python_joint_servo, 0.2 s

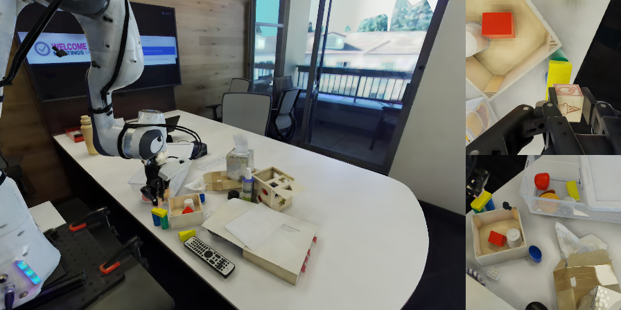R joints -18 27 19 -149 -31 170 -77, 393 69 127, -5 5 -100, -96 -26 3, 29. Camera 35 -595 647, 70 58 -43, 64 -77 -1
arm.servo_j([-0.320, 0.471, 0.328, -2.596, -0.546, 2.963, -1.335])
arm.gripper.move(0.029)

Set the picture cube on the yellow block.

arm.servo_j([-0.242, 0.494, 0.247, -2.593, -0.565, 3.038, -1.263])
arm.gripper.move(0.000)
